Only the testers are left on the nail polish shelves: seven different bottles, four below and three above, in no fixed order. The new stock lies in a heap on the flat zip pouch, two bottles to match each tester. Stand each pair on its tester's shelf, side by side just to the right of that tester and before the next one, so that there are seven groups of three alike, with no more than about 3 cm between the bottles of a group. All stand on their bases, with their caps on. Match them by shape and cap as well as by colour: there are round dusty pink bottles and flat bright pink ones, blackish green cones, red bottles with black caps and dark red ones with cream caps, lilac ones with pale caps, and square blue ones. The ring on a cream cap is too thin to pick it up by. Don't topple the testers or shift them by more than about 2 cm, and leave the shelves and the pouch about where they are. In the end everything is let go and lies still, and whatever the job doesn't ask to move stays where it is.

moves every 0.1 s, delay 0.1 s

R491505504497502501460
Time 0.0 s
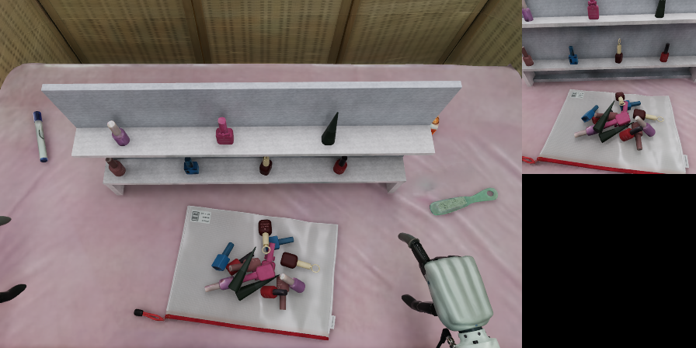C568 R564670276433569528489453588101e609603208 L398654278555570546489452587101e372587204

R483509508494504503460
R470515515490506506460
R466521519488507506464
R457525523487507508477
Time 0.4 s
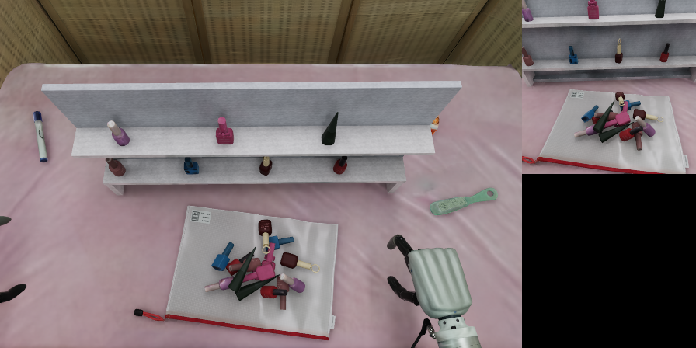C568 R556677281433570525498465594027e606609213 L398654278555570546489452587101e372587204

R455527525486508507500
R450523524484508508500
R447518523484509508500
R448507517484509508500
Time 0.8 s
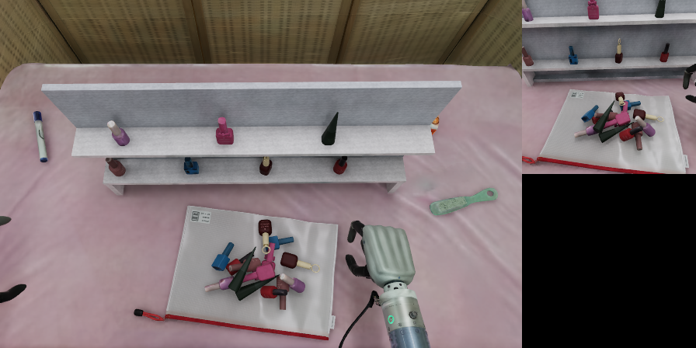C568 R541688289431570518511485598022e598618224 L398654278555570546489452587101e372587204

R452499512483509508500
R464495509485508507500
R472495508488506506500
R487498505494504503500
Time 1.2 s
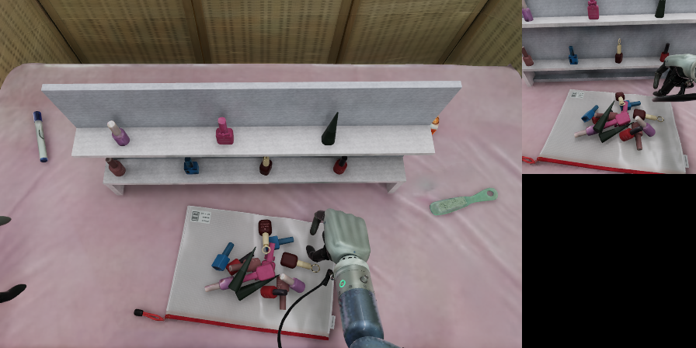C568 R524689293426567510523510597022e586622237 L398654278555570546489452587101e372587204

R496498504
hold
hold
hold
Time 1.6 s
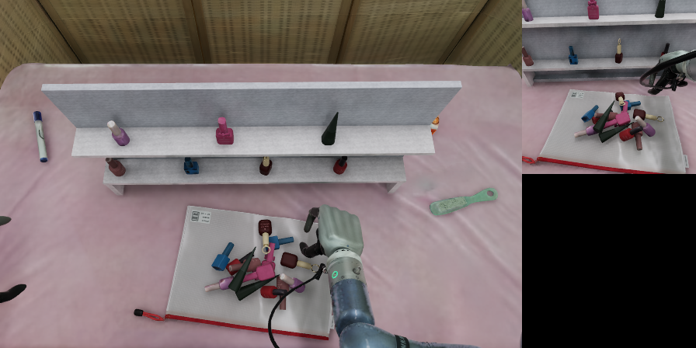C568 R522689294425566510525514596022e583623238 L398654278555570546489452587101e372587204

hold
R501509490
R501519481500499500500
R501526473
R501524474499498500500
R501522480
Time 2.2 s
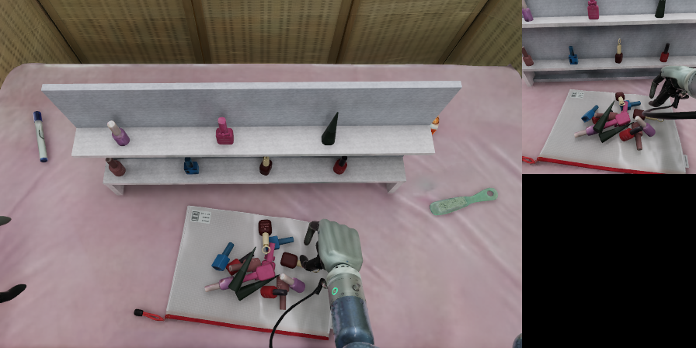C568 R522696286425565510524513596022e583627235 L398654278555570546489452587101e372587204

R501522487
R499518494
R500516497
R500511499
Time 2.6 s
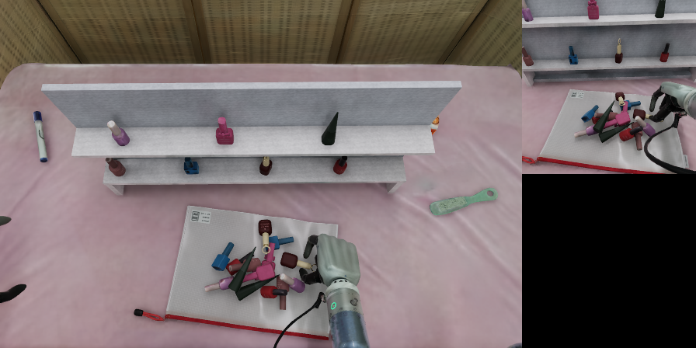C568 R523703284425565509524514596022e583630231 L398654278555570546489452587101e372587204

R500509499
R499506499500499501495
R499505499500499501495
R500504499
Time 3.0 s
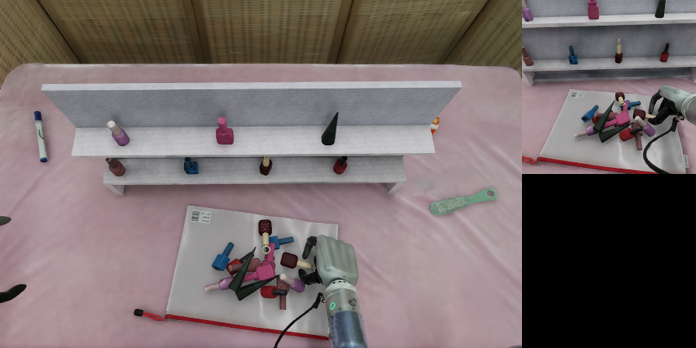C568 R522706283424564509523514596019e583631231 L398654278555570546489452587101e372587204

hold
R499501499500500500484
R499501499500500500484
R500501499500500500494
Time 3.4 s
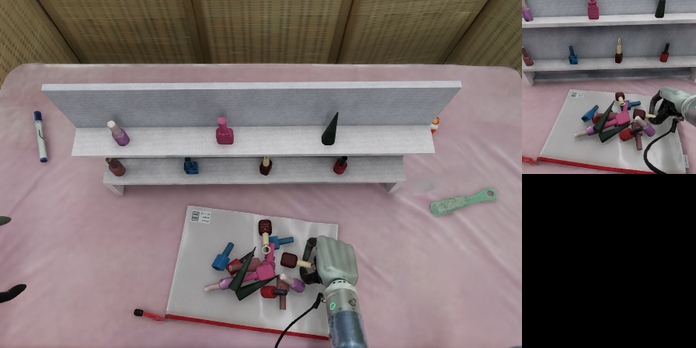C568 R522707284424565509523514596011e583631230 L398654278555570546489452587101e372587204

R500500499500500499495
R500500499500500499495
hold
hold
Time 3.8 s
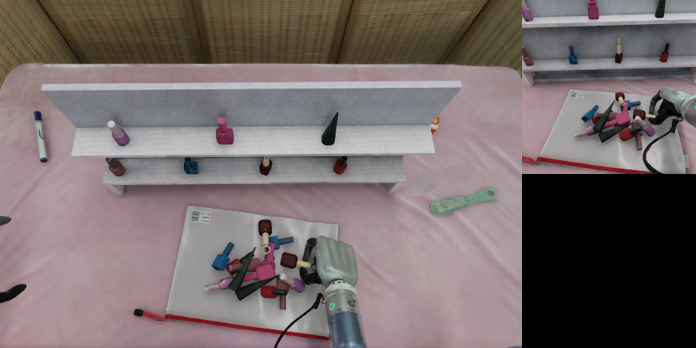C568 R522707283425565509523513596011e582631230 L398654278555570546489452587101e372587204

hold
R500491500
R500482500
R500470509504495497495
R500463515508491494495
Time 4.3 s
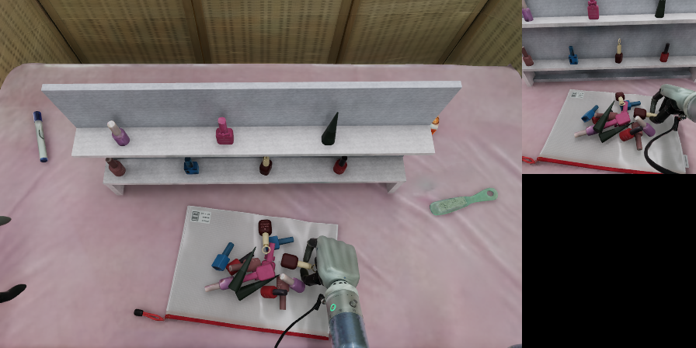C568 R523702283425566508522513597011e583630232 L398654278555570546489452587101e372587204

R500468520512486490495
R499477521514483487495
R498484519515482485495
R498487519515481485495
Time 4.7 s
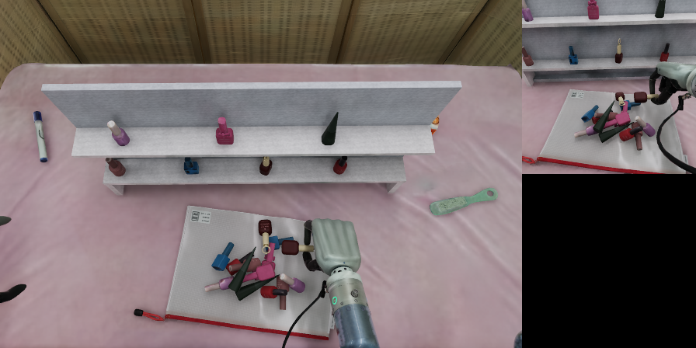C568 R522691290435576505502495600011e585622237 L398654278555570546489452587101e372587204

R498489517514481485495
R499490517515482485495
R497490515515482485495
R498491514515482484495
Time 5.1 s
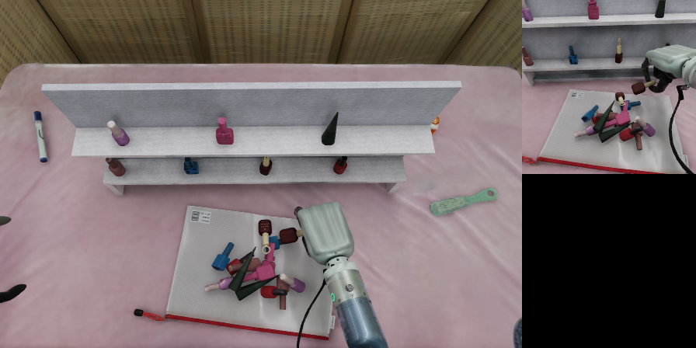C568 R521686298453588508469475592011e584616242 L398654278555570546489452587101e372587204

R497491514515482484495
R497491514515482484495
R497492512514484486495
R498493510513486487495
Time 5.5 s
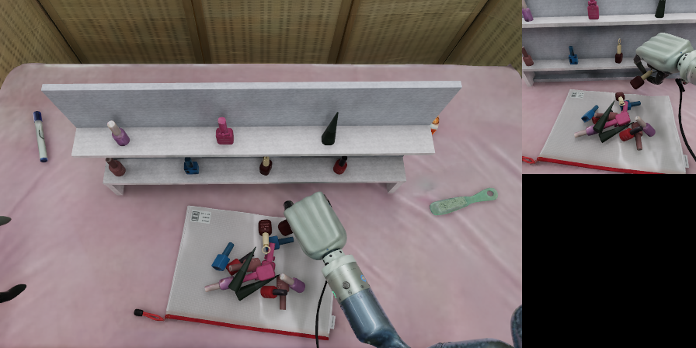C568 R519683302468593516445467577011e584613245 L398654278555570546489452587101e372587204

R499497506507492492495
R500498503503498497495
hold
hold
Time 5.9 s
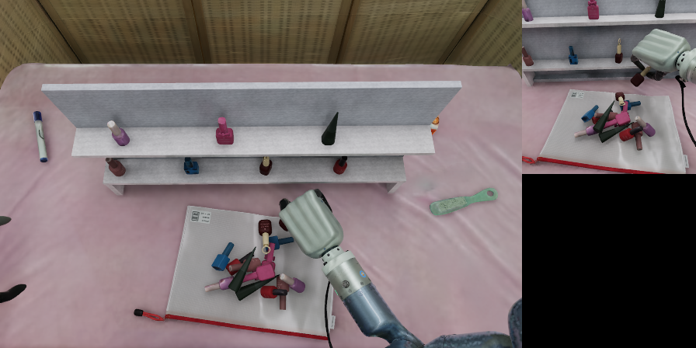C568 R519681304475594522435467568011e583611247 L398654278555570546489452587101e372587204

hold
hold
R498497505506493495495
R496496509511487489495
R497496511514484485495
